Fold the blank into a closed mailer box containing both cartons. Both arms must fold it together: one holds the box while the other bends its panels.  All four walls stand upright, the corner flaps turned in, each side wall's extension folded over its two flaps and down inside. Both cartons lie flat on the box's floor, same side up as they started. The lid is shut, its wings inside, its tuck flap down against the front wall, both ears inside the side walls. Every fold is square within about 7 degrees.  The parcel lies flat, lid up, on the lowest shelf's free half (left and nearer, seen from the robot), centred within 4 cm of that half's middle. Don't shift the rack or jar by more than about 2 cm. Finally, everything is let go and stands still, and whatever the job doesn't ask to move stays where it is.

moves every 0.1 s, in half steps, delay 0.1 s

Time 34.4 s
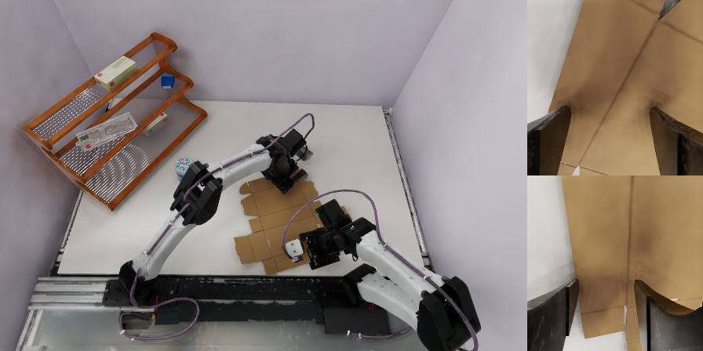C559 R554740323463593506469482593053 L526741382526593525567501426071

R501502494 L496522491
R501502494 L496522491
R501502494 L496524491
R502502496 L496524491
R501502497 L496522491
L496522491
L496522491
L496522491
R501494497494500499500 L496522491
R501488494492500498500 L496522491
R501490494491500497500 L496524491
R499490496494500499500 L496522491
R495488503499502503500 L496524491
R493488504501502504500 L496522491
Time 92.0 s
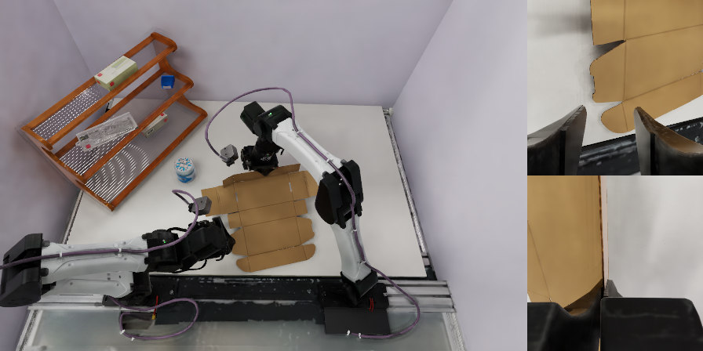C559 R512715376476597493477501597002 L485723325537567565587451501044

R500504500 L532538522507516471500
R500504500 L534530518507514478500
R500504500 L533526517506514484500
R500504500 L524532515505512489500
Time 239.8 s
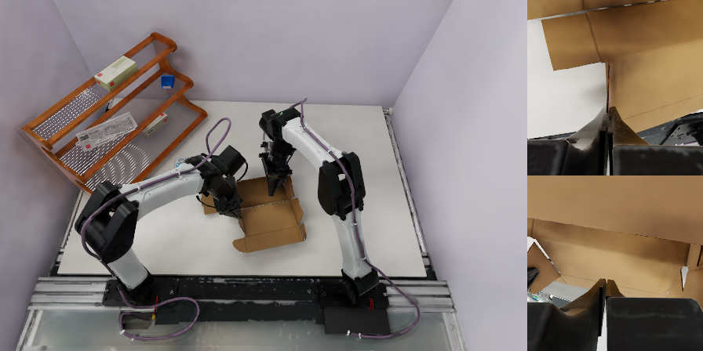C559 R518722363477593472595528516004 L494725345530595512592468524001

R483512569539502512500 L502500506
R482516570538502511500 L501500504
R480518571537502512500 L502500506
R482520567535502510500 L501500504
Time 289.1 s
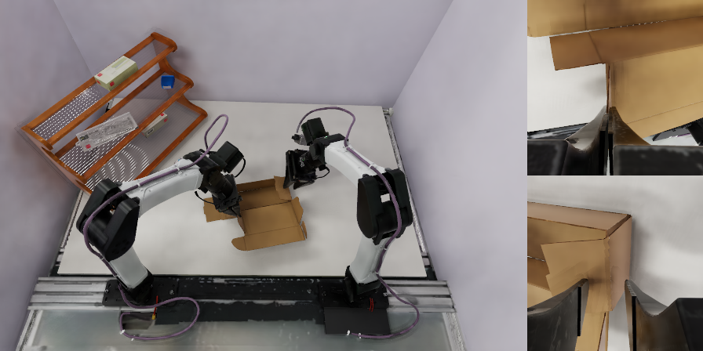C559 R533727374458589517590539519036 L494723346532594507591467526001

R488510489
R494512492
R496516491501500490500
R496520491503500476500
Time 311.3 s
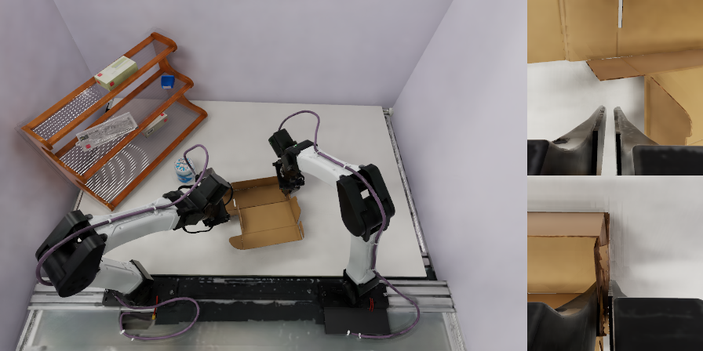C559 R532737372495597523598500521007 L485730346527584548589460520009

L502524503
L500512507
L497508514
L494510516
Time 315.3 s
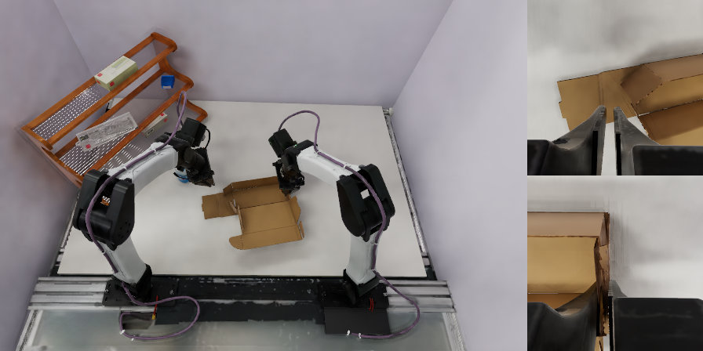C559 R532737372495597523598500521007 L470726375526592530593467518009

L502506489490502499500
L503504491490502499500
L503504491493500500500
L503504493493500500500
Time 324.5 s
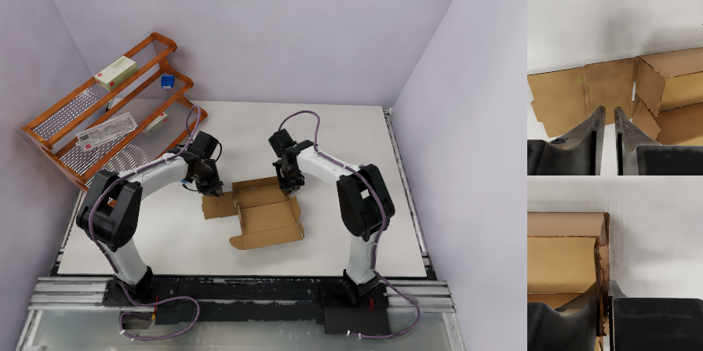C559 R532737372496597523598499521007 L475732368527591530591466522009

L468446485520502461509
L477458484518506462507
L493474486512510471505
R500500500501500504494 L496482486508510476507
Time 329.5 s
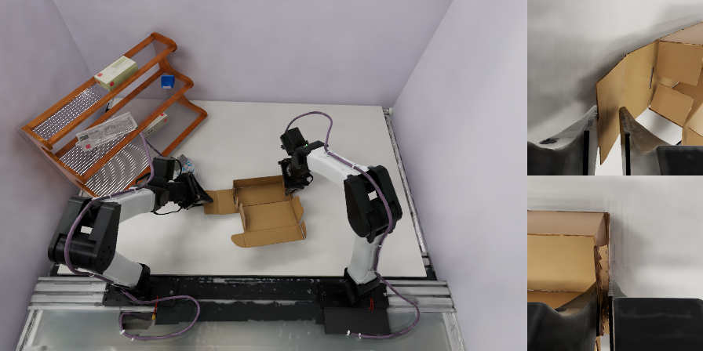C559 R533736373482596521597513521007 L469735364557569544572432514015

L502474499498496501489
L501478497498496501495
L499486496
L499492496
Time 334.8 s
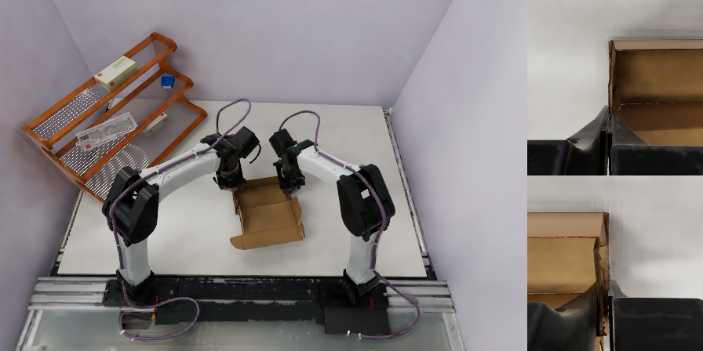C559 R533737372496597523598499520007 L487722368498594534598495520001

L499502496
L499502496
L501502497
L501502497
L501502497
L501502497
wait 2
L498502497
L495502496
L499502496494500502515
L504502495491502504515
L508502494486502504528
L509498503489502505516
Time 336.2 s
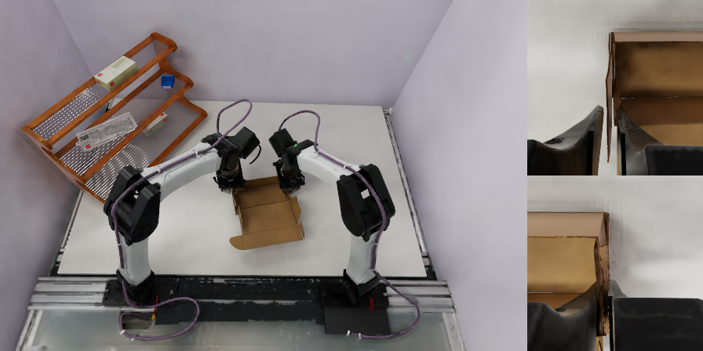C559 R533736373495597523598500521007 L488723366497595530598496520016

L507506500493500504511
L504518492
L503528486
L501534487
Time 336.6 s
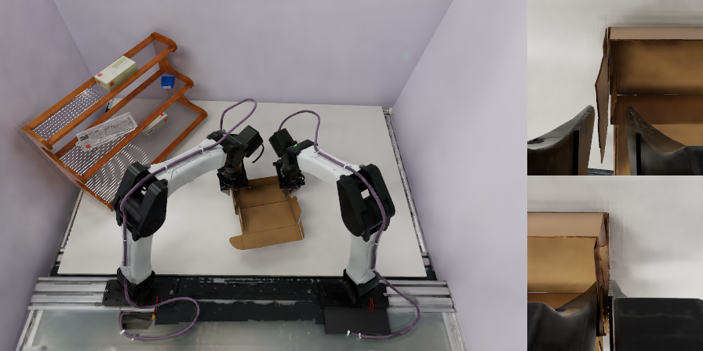C559 R532736373495597524598500521007 L489724366496597525598499520029

L503530491
L509522499508500497500
L511516505509500496500
L509516503509500496500
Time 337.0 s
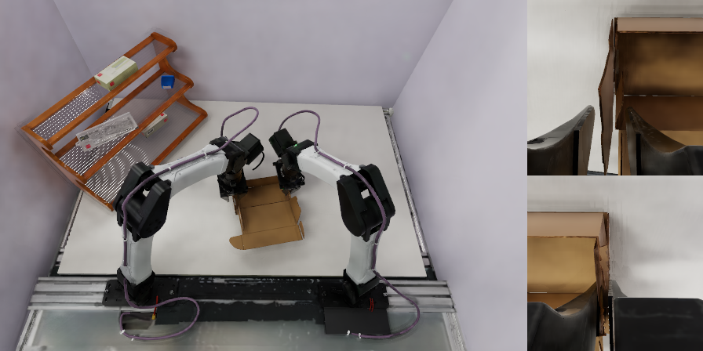C559 R532736373495597524598500521007 L488729362494597522598501520029

L509514503509500496500
L508510504508500497500
L506502508508500497491
L504498509509500496491
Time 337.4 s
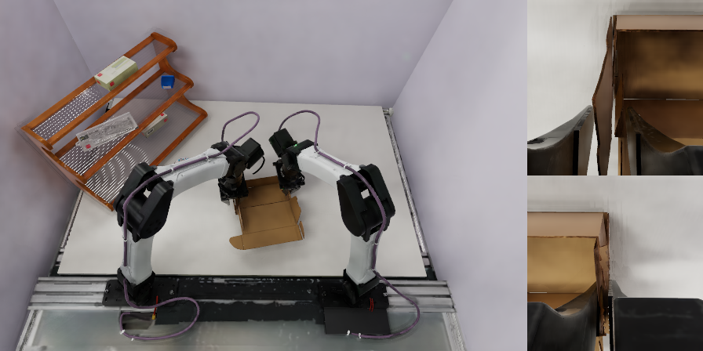C559 R532736373495597524598500521007 L489732361494597522598501520029

L501496509508500497483
L500496507508500497489
L500494507508500497482
L498492508508500497489
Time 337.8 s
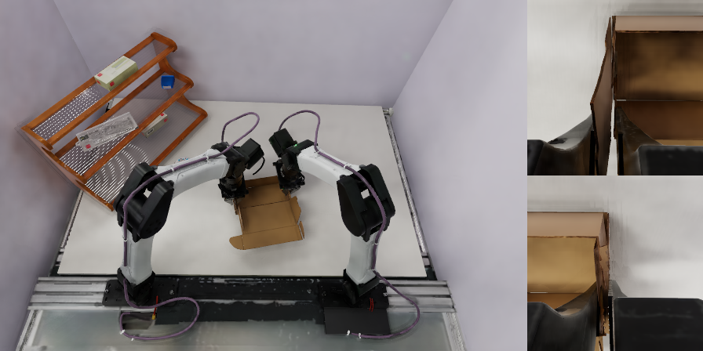C559 R532736373495597524598500521007 L489732361495597522598501520008

L498492508508500497495
L494492506507500500500
L496492505507500500500
L496492505507500500500
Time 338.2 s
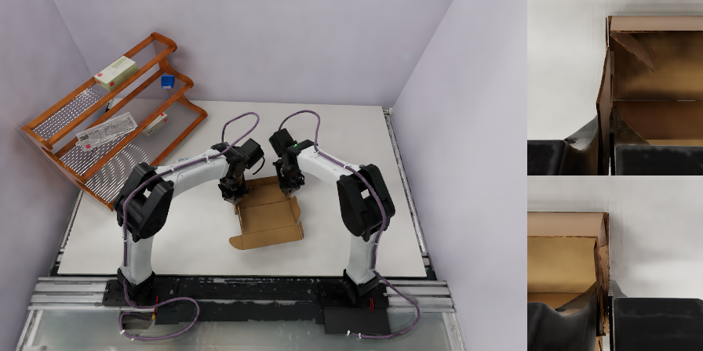C559 R532736373495597523598500521007 L489732361496597523598500520002

L496492508507500500499
L496492508506500501499
L496494508
L497494507
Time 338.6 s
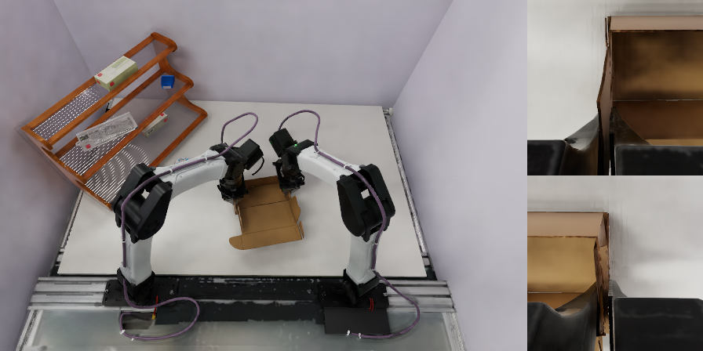C559 R532736373495597524598500521007 L489732361496597524598499520002

L497494507
L496494505
R503502498 L496494505
R505502497 L498494504
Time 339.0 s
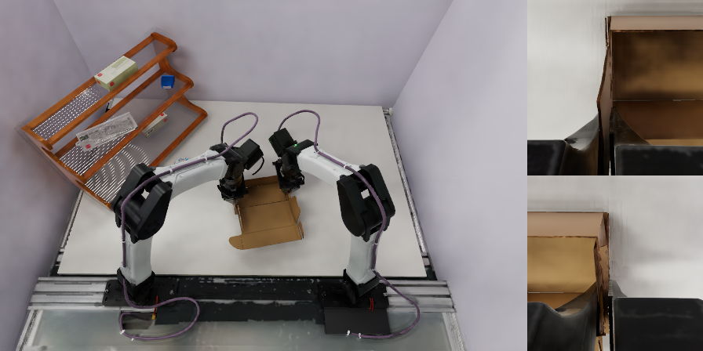C559 R532736373495597524598500521007 L489732362496597524598499520002

R504502495 L499496503
R506502494 L499496503
R506502494 L499496503
R506502494 L499496503
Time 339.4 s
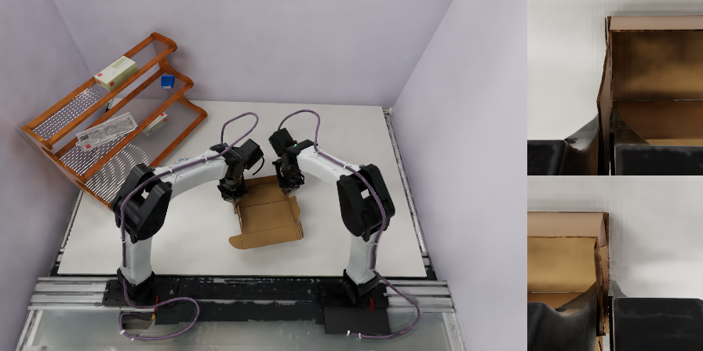C559 R532736373494597524598500521007 L489732362495597525598499520002

R506502494
R503502493 L503498501502500499514
R506502494 L502498499500500500512
R504502495 L502498499500500500510
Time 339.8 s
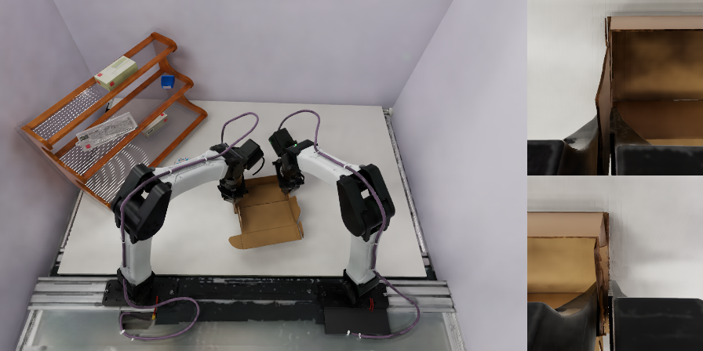C559 R532736373495597524598500521007 L489731362495596527598500520008

L503506498
R492500503 L504510495494500499500
R493500504 L506510494493500497500
R493500504 L506510494493500497513
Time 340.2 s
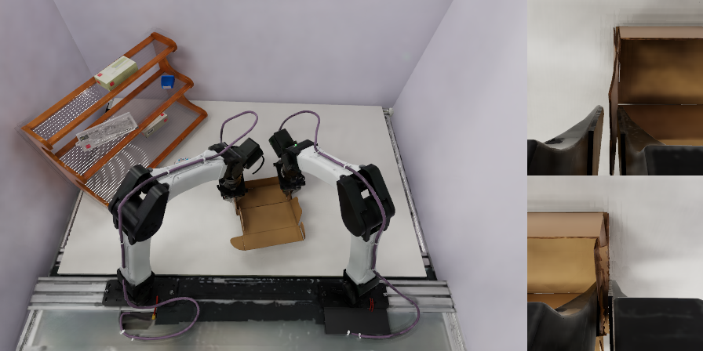C559 R533736372497597523598498520007 L488730363495596528598499520014

R493500504 L506510494494500499513
R493500504 L506510494494500499509
R493500504 L504510495
R493500504 L503508498
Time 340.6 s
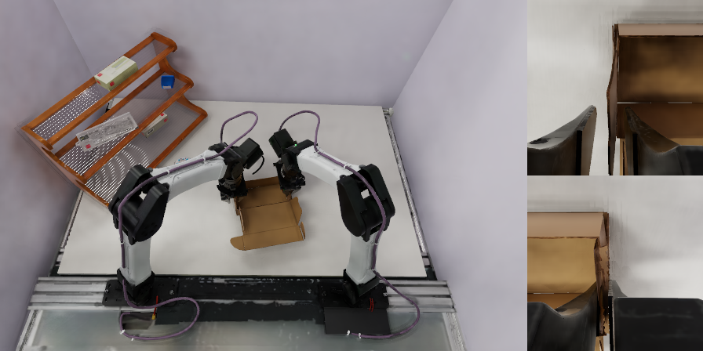C559 R533736372497597523598498520007 L489730362496596527598499520026

R495500503 L502506499
L501480502
L501456502
L501436504
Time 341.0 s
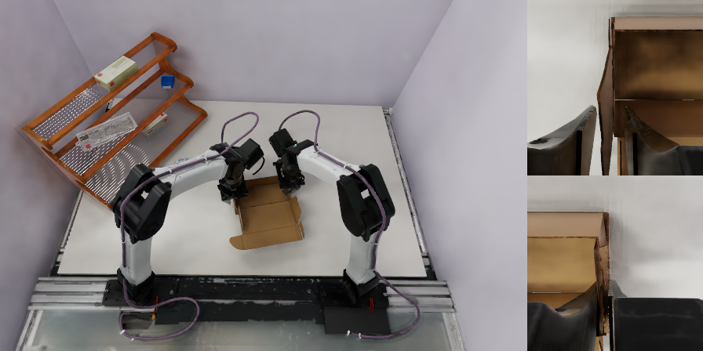C559 R533736373496597524598499520007 L489730362496597525598499519026

L497428502
L490428499
L484430498
L482430498
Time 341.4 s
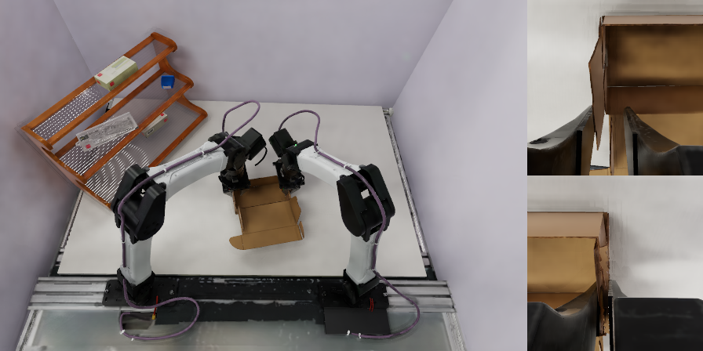C559 R532736373496597524598499521007 L491720364497596527598498519026

L480432499
L479452497
L479474497
L465496497496500505500
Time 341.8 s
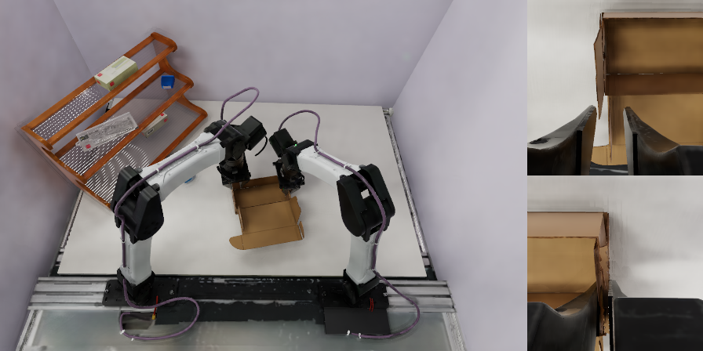C559 R532736373496597524598499521007 L491711365497596527598497520026

L453502502497500507500
L447504507
L446504502499502506500
L452496500
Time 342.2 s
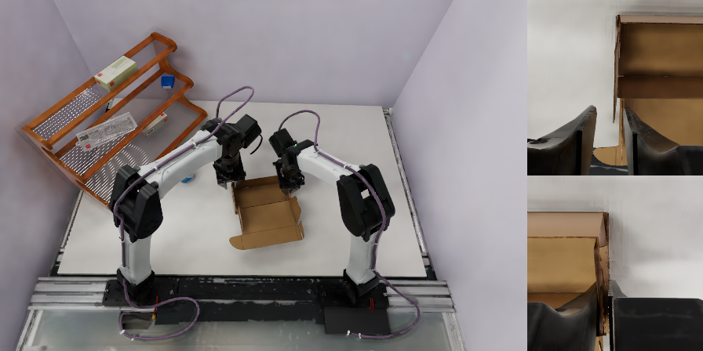C559 R532736373496597524598499521007 L486713365494597524598501521026

L469488501506504501500
L473486503506504498500
L476488504506504498500
L472492504506502501500
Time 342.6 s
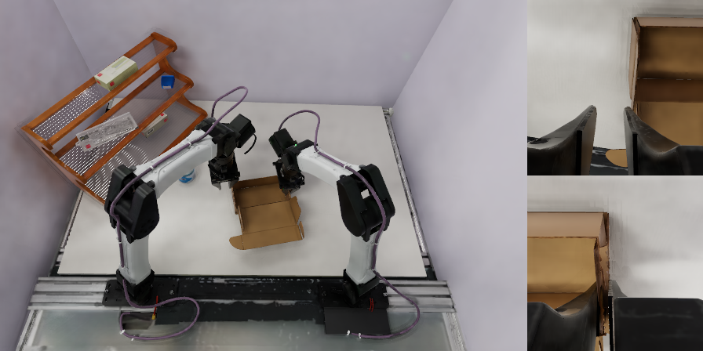C559 R532736373496597524598499521007 L482713365493597523598503520026

L470492505
L470492505506502501500
L474490505507502500500
L482488505506502498500
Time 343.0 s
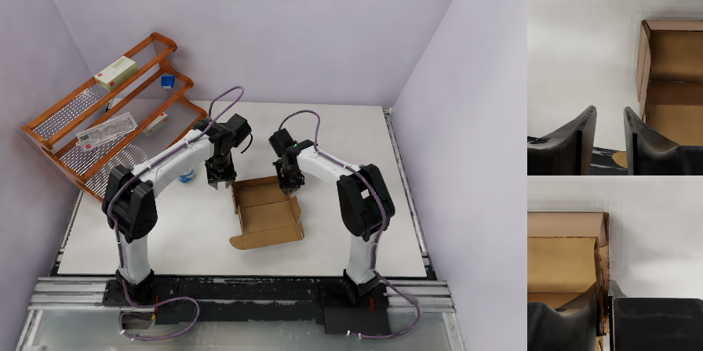C559 R532736373496597524598499521007 L479713365492597522598504520026

L486488504506502498500
L488488503506502498500
L488488503506502498500
L488488503506502498500
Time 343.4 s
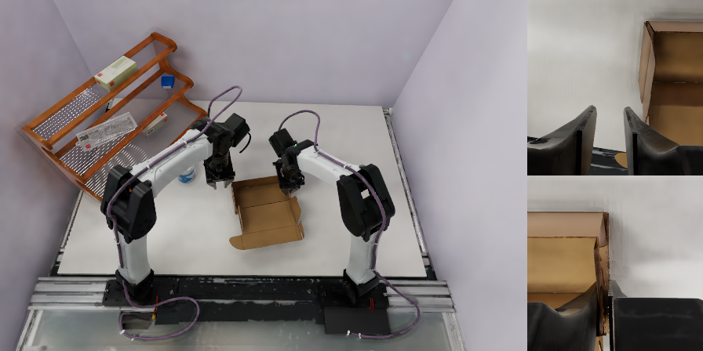C559 R532736373496597524598499521007 L479713365492597522598504520026

L489490502506502498500
L494494502
hold
L499504503
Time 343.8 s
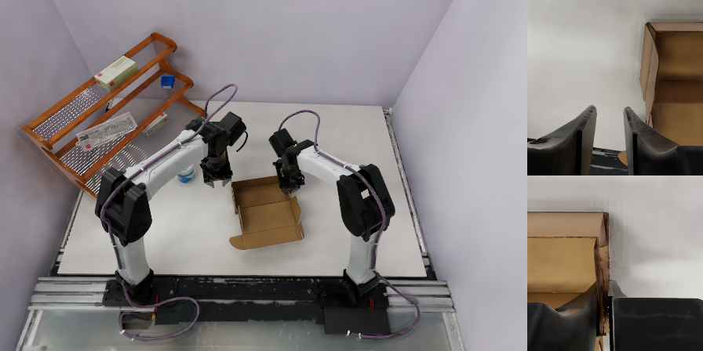C559 R532736373496597524598499521007 L477712366494597525598502519026

L499504503
L498504501
hold
L498504501
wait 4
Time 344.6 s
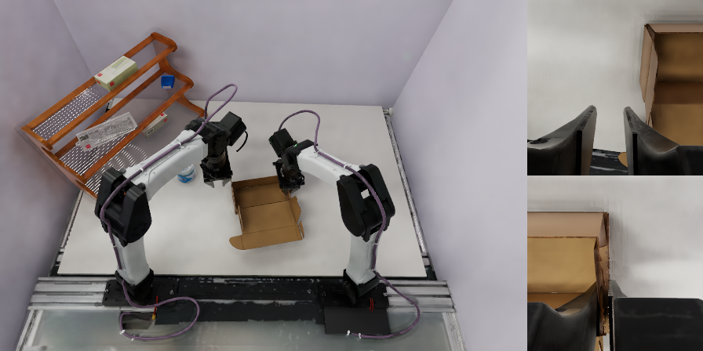C559 R532736373496597524598499521007 L477712366493596525598502519026

L501518502
L504534502
L504548502
L506554506
L508538509
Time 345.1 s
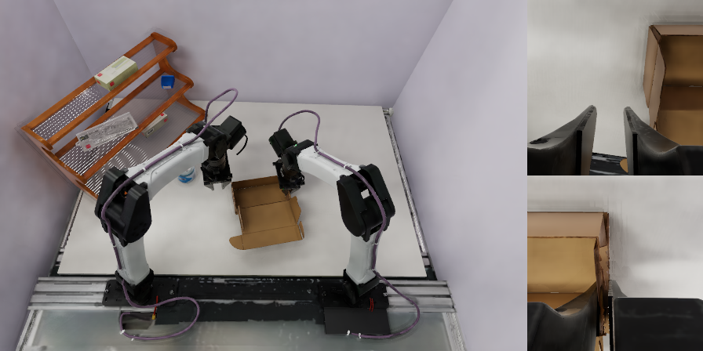C559 R532736373496597524598499521007 L477716365492597525598503519026

L509524511
L514512510505500482500
L517512508508500468500
L518512505508500454507
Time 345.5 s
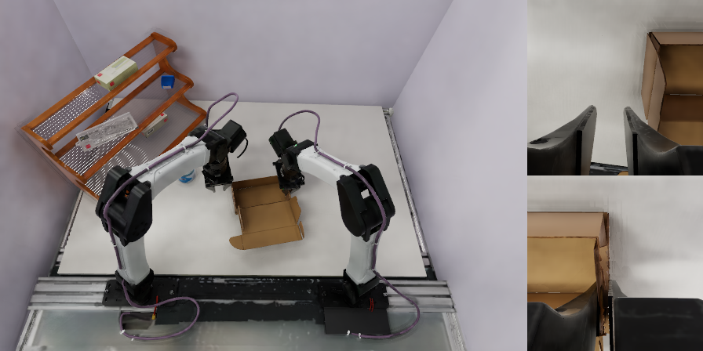C559 R532736373496597524598499521007 L477721366494597525598501519026

L528492510513500441507
L543478517518502433509
L548478518520504432500
L557488517515508447500
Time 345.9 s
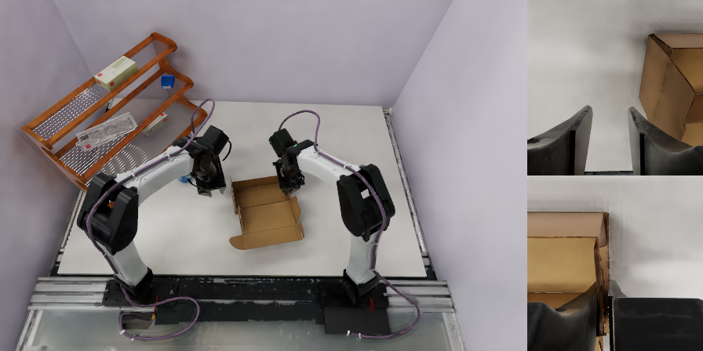C559 R532736373496597524598499521007 L475724365511595528596482523034

L560494518512508463500
L564496520509508475500
L560504515507506481500
L550520507503506486500
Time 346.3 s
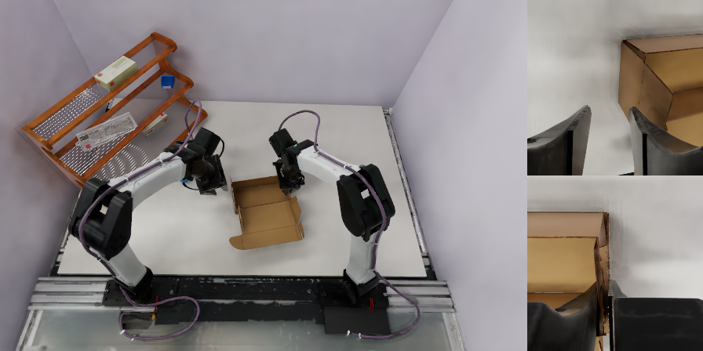C559 R532736373496597524598499521007 L479725368525591534592467521036

L546528501499504488500
L543522500498502489500
L547510502498502489500
L551500505498502489500
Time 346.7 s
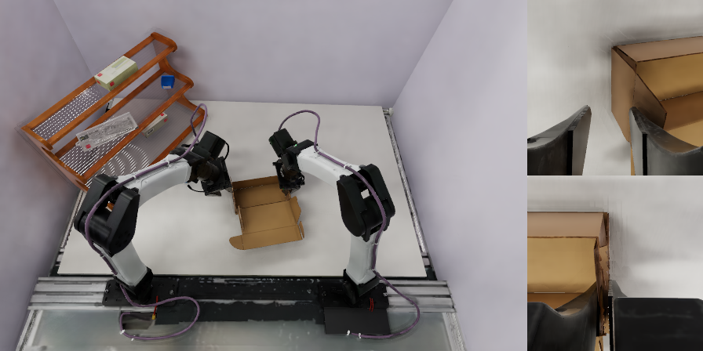C559 R532736373496597524598499521007 L482728368526590534592466519036

L553494508499502488500
L544492509501500490500
L538486511501500490500
L532482512502500489500
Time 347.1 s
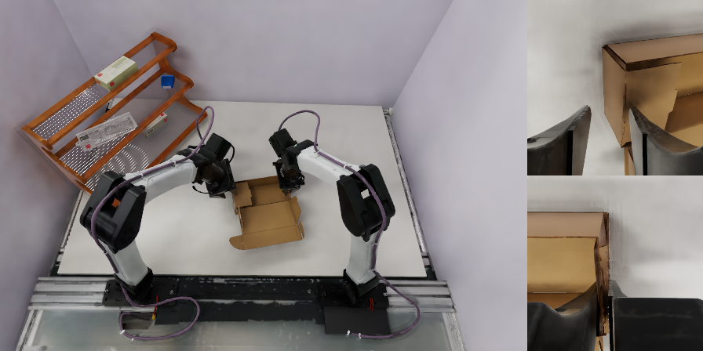C559 R532736373496597524598499521007 L485730368527591532592466519036

L529486512501500502500
L528492510497500514500
L527498508495500525496
L518504502492498532500
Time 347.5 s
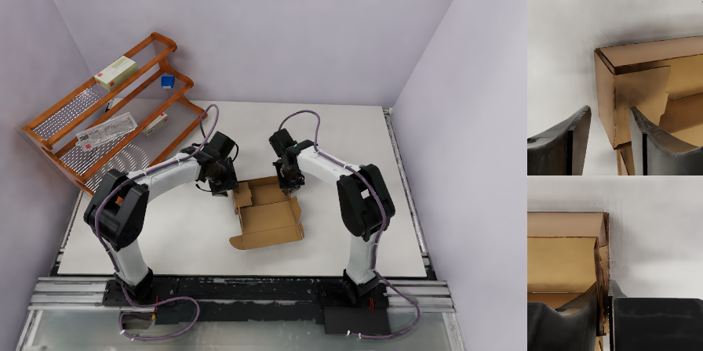C559 R532736373496597524598499521007 L488730369524591532593469518036

L506510494489496538494
L497510492488496539500
L497510492489496541495
L494510492489496541500
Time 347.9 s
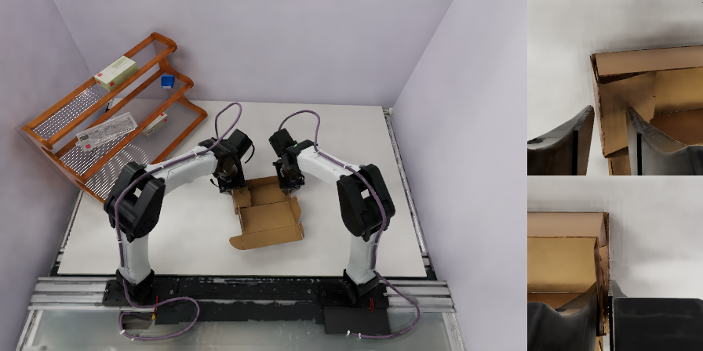C559 R532736373496597524598499521007 L490731370508595529597486518030

L493506490492496532500
L494502487493496522500
L491498487495494511500
L497494492496494505500
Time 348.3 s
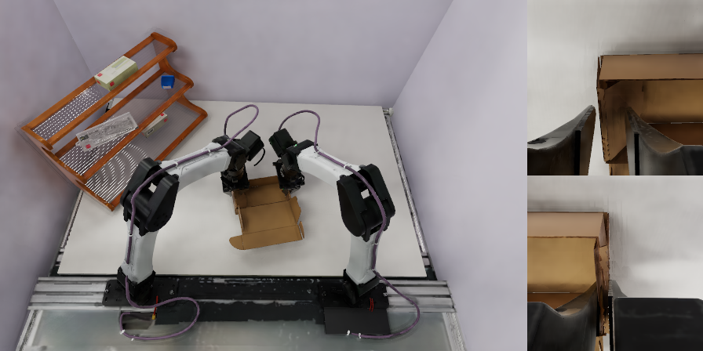C559 R532736373496597524598499521007 L489733370495596526598501518028

L504496495
L508496497
L509496499
L506500498
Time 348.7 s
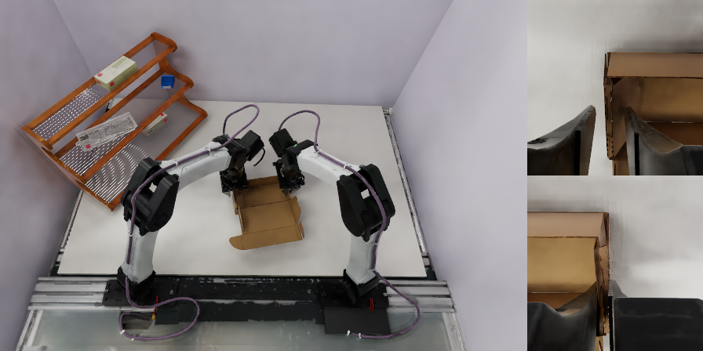C559 R532736373496597524598499521007 L489732369493597525598502520028

L505502497
hold
hold
hold
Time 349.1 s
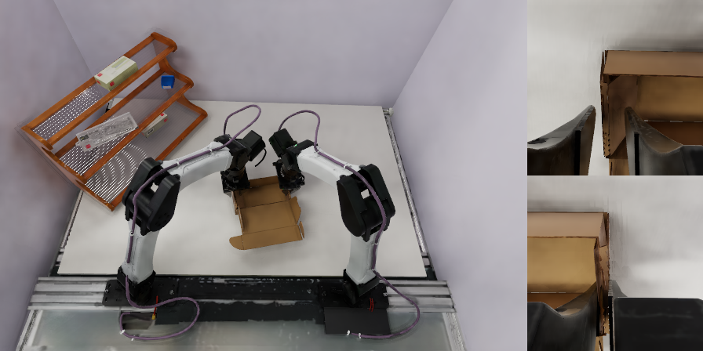C559 R532736373496597524598499521007 L489732369492597525598503520028

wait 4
L500506500
L499512498
L499514498
L499520498500502500495
L497526495500502500495
L494528492
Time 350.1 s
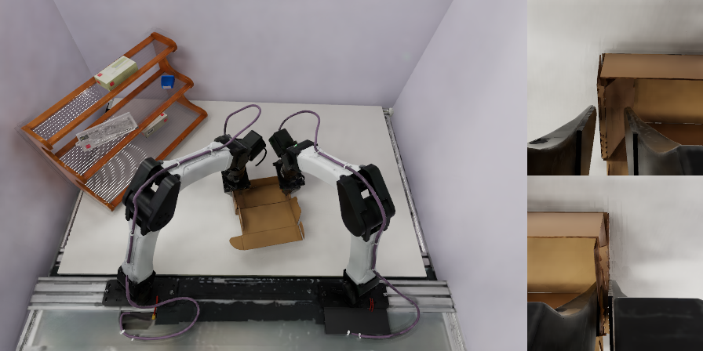C559 R533736372496597523598499521007 L490732370493596526598502520025

L492526491499502503492
L493518493498502501492
L492516496498502501488
L491514494498502501493
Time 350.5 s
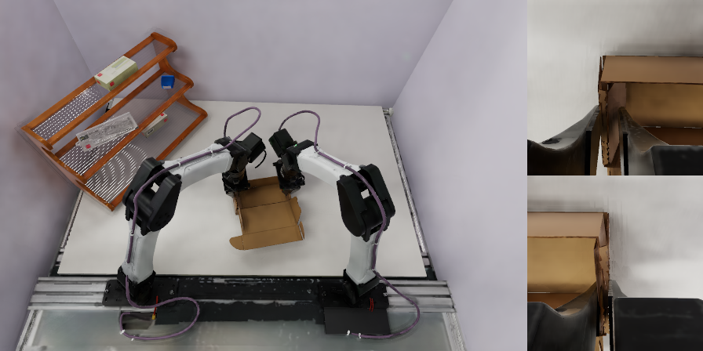C559 R533736372496597523598499521007 L489734369493596525598502520015

L490514492498502501486
L491514494499502498491
L494514494499502498493
L494514494499502498494
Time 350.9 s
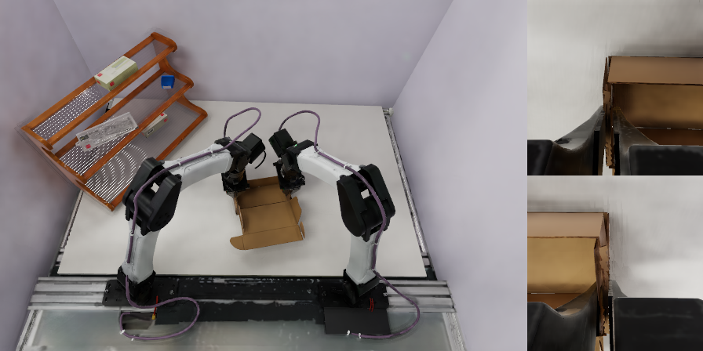C559 R533736372496597523598499521007 L489734369492596525598503520008

L496514493499502498494
L494514494
L494514494
L496514493
L497514492
L497512492
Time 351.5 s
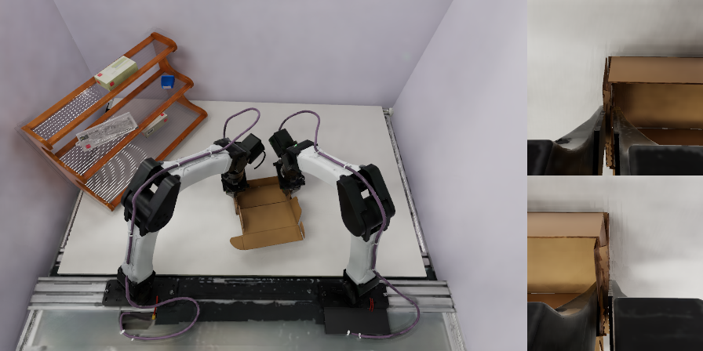C559 R533736372496597523598499521007 L489734369492596527598502520007

L497512492
L497514492
L497514492
L497512492
L497512492
L497512492
L497512492
R498500501 L497512492
R497500502 L497512492
R496500501501500502514 L496514493
R497500502501500502505 L496512493
L497512492
